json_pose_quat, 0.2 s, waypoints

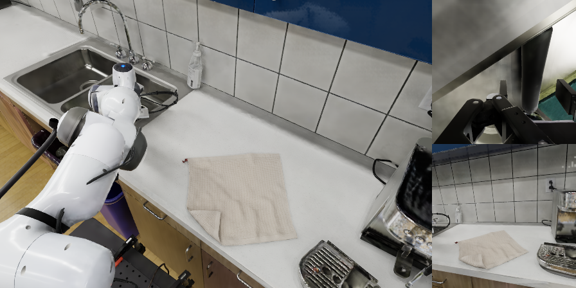R 621 538 -81, 4 23 -97, -81 58 11, 59. Camera 2 -362 832, 58 39 -72, 56 -83 0
{"arm": {"position": [0.621, 0.538, -0.081], "rotation": [0.071, -0.446, 0.887, 0.095], "gripper": 0.059}}

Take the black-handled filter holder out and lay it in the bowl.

{"arm": {"position": [0.620, 0.532, -0.038], "rotation": [0.072, -0.447, 0.886, 0.098], "gripper": 0.058}}
